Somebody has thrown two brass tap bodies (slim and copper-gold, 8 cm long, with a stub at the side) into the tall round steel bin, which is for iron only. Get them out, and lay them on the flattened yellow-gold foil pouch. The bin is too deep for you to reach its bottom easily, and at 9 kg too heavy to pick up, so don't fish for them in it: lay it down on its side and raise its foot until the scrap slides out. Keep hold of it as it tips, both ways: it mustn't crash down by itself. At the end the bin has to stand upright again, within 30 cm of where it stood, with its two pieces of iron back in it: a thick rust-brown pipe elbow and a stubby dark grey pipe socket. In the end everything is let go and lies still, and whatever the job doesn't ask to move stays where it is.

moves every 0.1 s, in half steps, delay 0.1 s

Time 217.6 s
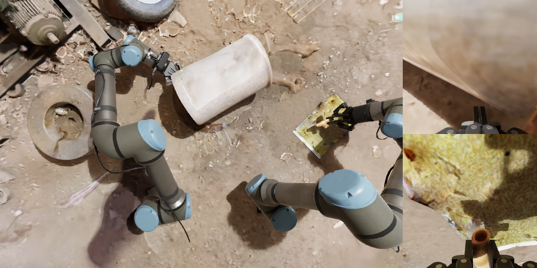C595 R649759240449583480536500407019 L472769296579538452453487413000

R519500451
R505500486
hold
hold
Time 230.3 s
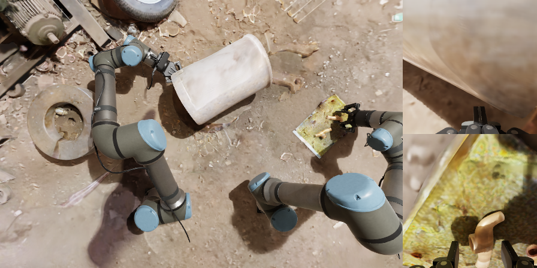C595 R662768252465594504486500401050 L472769296579538452453487413000

R502434500
R500478500
hold
hold
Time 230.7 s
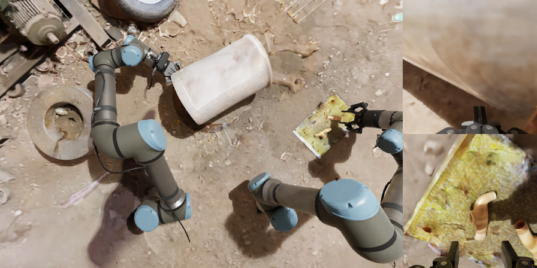C595 R662760252466594505486500401050 L472769296579538452453487413000

hold
L475488511
L429468524
L410458529500502500500
L441474517
L484494503
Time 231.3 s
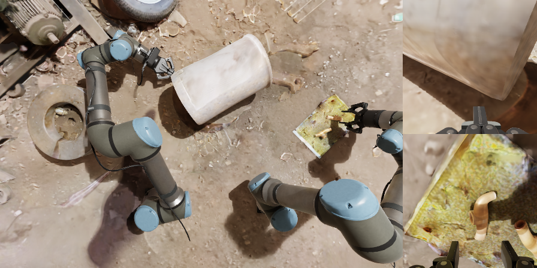C595 R662760252466594505486500401050 L460763300579538451453487413000

L500502498
hold
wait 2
L484494503502496502500
L437474511502488506500
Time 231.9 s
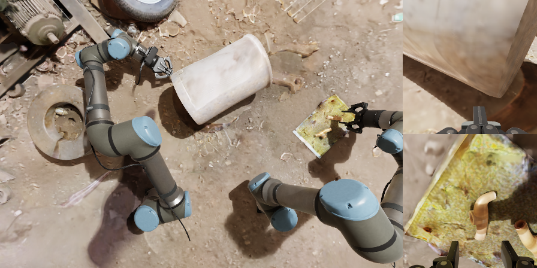C595 R662760252466594505486500401050 L460764300579538451453487413000

L369444519505472514500
L299414519505458522500
L245392506506444530500
L207376480504434534500
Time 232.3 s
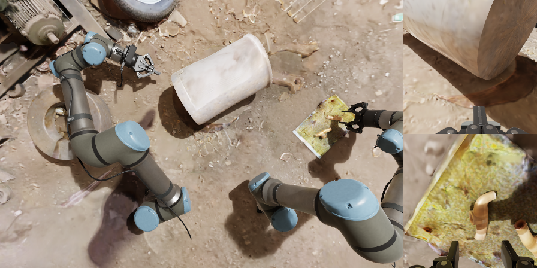C595 R662760252466594505486500401050 L428751303583549472476485404000

L305414478503454524500
L296408453503448524500
L266396423501438528500
L291406429501444524500
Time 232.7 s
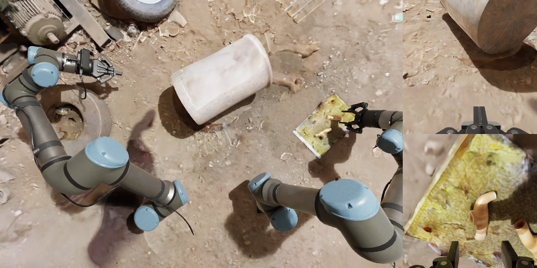C595 R662760252466594505486500401050 L392736297579561497508485401000

L308406412499444524500
L304402383499436524500
L327412393499444522500
L356420390499450520500
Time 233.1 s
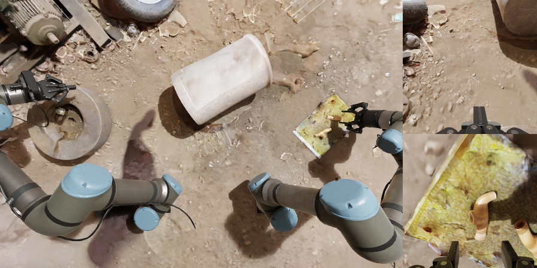C595 R662760252466594505486500401050 L349715276560574529553490416000

L364422379497448520500
L340404343497434522500
L390428376499448516500
L436454420499468510500
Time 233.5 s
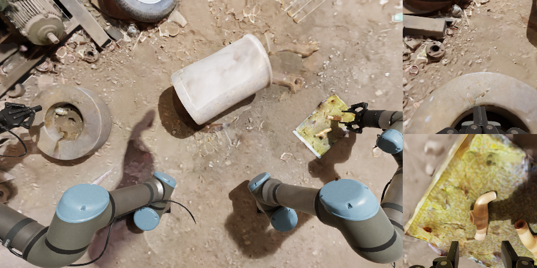C595 R662760252466594505486500401050 L328703256542580543575496434000

L474480465500486504500
L494494492
hold
hold
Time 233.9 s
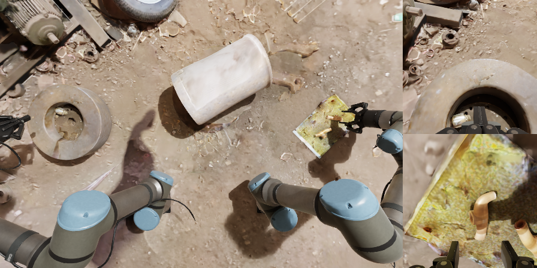C595 R662760252466594505486500401050 L322699249535581547582498442000

hold
R492496508502494502500
R483490515504486506500
R483490515504486506500
R483494513504488508500
R481494515504488508500
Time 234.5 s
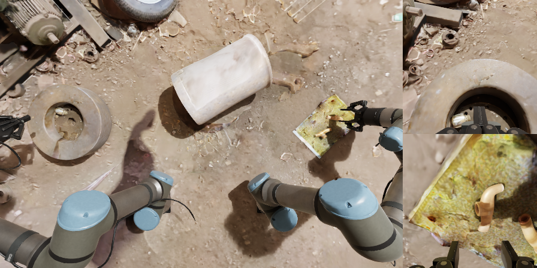C595 R659758254463593504493502400050 L322699249535581547582498442000

R477490521505484510500
R475488521505482510500
R481492515504486508500
R481494515504486508500
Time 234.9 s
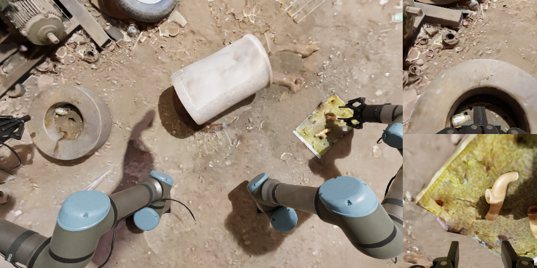C595 R655755258457590503503505400050 L322699249535581547582498442000

R479494515506486508500
R475490519507484510500
R475488519505484510500
R481492515504488508500
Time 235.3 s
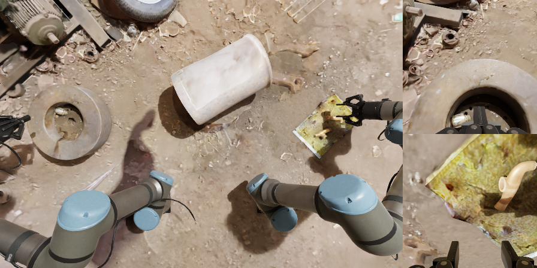C595 R652753260452588502510509401050 L322699249535581547582498442000

R479494513504488508500
R477494513505486510500
R475490519507484510500
R475490519507484510500
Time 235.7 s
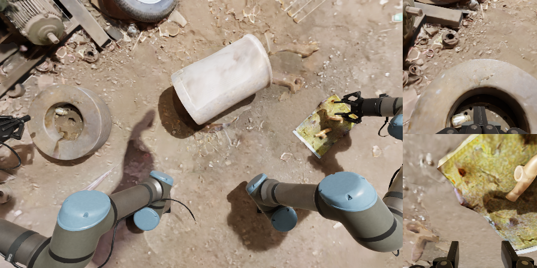C595 R648751263447585501518512402050 L322699249535581547582498442000

R481492513506488508500
R479492513504488508500
R479492515506488508500
R475490519507486510500
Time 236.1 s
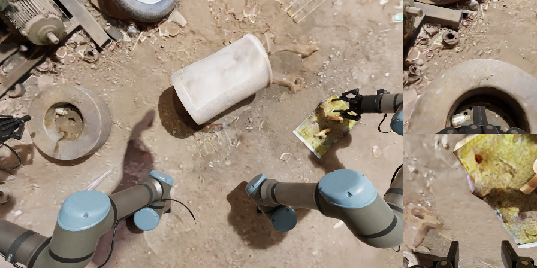C595 R645749266443582500525517405050 L322699249535581547582498442000

R475490517507486512500
R479494513506490508500
R479494513506490508500
R479492513506488508500
